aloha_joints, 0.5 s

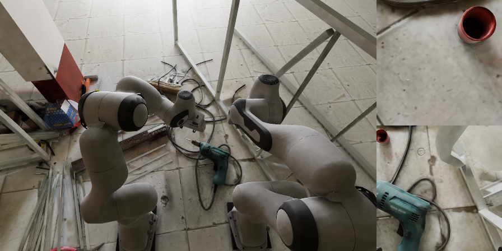R joints 1 -38 0 -159 1 119 45, 323 -253 313, -3 2 -100, 0 -100 -2, 78. L joints 9 26 -35 -133 26 152 24, 452 9 95, -2 -4 -100, -42 -90 5, 64. Camera -186 38 1127, 54 -3 -84, -4 -100 1
[0.158, 0.461, -0.604, -2.315, 0.452, 2.658, 0.423, 0.82, 0.014, -0.661, 0.000, -2.776, 0.018, 2.082, 0.791, 1.00]

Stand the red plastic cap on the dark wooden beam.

[-0.056, 0.580, -0.515, -2.090, 0.497, 2.547, 0.209, 0.84, 0.014, -0.661, 0.000, -2.776, 0.018, 2.082, 0.791, 1.00]
